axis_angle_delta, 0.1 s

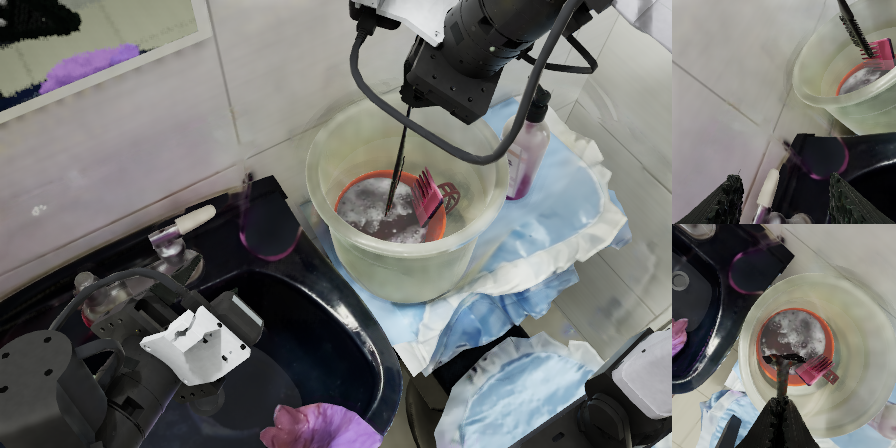R 312 -159 397, 39 19 -90, 59 -81 8, 4. L 286 72 310, 57 -78 -27, -72 -32 -61, 44. Camera 26 97 825, 42 -26 -87, -52 -85 0

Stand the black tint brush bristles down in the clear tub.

right position: 2.6 1.9 -3.6; rotation: -0.30 0.11 0.95 25.6; gripper: 0.0
left rotation: 0.46 -0.27 0.85 0.1; gripper: 4.4
